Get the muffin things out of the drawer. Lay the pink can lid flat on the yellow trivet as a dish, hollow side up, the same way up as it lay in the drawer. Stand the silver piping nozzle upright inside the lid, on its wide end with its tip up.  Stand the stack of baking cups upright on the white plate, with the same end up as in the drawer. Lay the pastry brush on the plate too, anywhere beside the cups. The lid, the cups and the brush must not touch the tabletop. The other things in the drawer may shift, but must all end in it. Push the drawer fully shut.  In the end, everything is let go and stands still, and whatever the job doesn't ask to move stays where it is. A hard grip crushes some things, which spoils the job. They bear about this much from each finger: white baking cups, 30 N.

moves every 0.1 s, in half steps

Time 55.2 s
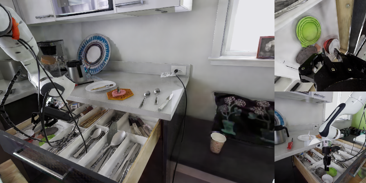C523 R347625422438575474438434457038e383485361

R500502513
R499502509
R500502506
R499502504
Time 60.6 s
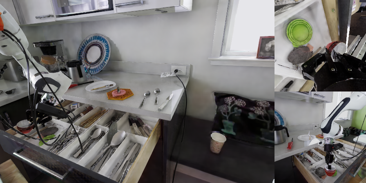C523 R345617417437573474440433456017e377479354

R501498504
R501498504
hold
hold
R507466514500504500500
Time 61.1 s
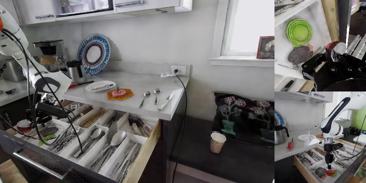C523 R345617417437573475440433457017e377479353

R515432524499506498500
R538398554496520495500
R560376578495532491500
R579372597492542488500
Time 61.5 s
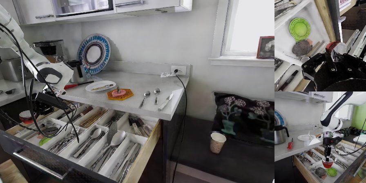C523 R349603425436574479434434465017e374477349

R588378604492548488500
R595392612490552489500
R597404616490556489500
R601418623490558491500
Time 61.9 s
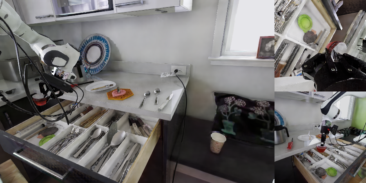C523 R361587439438578492424438484017e372475345

R605428628490558491500
R612444634490560491500
R616460641490560491500
R623482649490560489500
